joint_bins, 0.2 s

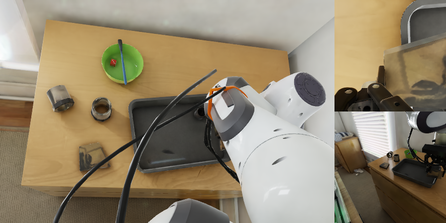R joints -30 33 -5 -111 6 145 -47, 511 -351 71, 0 0 -100, -13 99 0, 66. Camera 287 4 850, 32 -20 -93, 4 -97 23

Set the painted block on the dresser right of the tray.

120 137 128 143 129 122 120 78
